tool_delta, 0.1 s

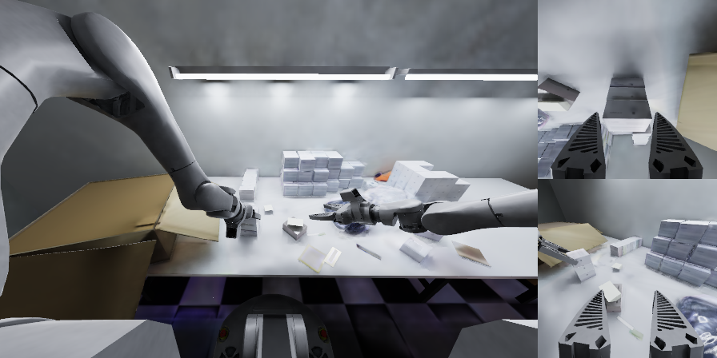R 240 503 558, -54 54 64, 77 0 64, 108. L -105 530 552, 8 76 64, -99 0 12, 119. Base. Camera 654, 0 50 86, 100 0 0

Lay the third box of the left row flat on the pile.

R500500500500500500501 L501501497500500500501 B500500500
